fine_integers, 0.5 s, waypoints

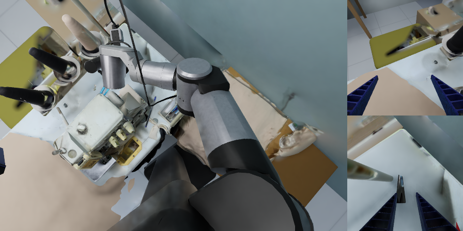R 534 -236 23, 50 -27 -82, -47 -88 0, 39. L 437 331 230, 78 -19 -60, -26 -97 -3, 103. Camera 169 -201 727, 2 -4 -100, -60 -80 2
53371,-23601,2263,27788,-6983,8641,3864,43707,33064,23022,27053,-3773,13643,10340

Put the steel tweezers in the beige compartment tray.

53696,-23259,1884,27809,-6972,8643,3900,43707,33065,23022,27053,-3773,13643,10340
